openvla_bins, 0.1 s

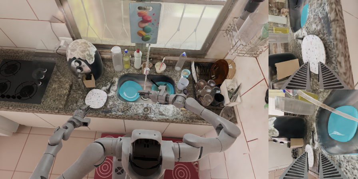R 45 28 1261, -80 -14 59, 40 60 69, 29. L -369 146 1258, 20 -37 91, -17 90 40, 23. Camera 1420, 1 -48 -88

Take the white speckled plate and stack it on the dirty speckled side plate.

128 129 128 128 128 128 65 128 127 127 128 128 128 50
